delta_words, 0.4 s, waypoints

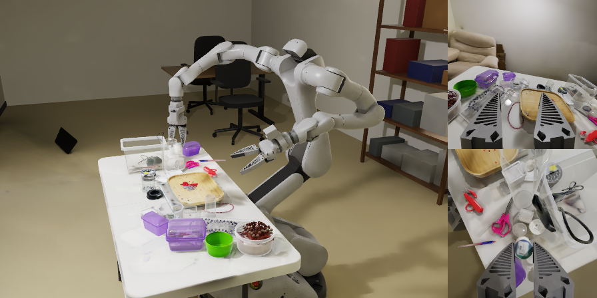R -253 757 2145, -1 100 -9, -100 0 9, 49. L 58 646 1594, -90 39 -19, -29 -23 93, 108. Camera 856, 0 34 94, 100 0 0

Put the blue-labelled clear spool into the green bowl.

R right 50 up 30 near 20 cw 1 close 6 L left 15 down 5 away 24 tipnear 2 cw 5 tipright 1 close 1
